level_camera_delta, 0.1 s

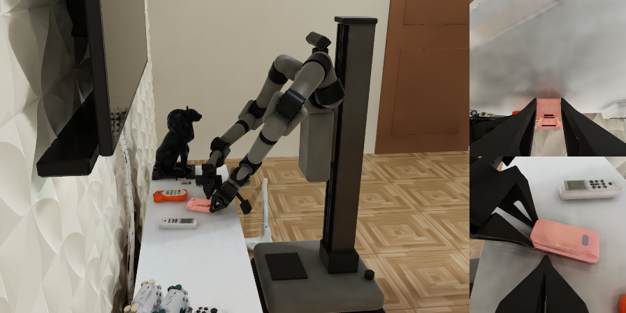R -101 798 1708, -1 59 -81, -100 1 2, 0. L -77 808 1658, -56 81 18, -31 0 -95, 31. Camera 823, 0 34 94, 100 0 0

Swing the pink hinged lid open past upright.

R500498486499499500500 L500500500500500500489
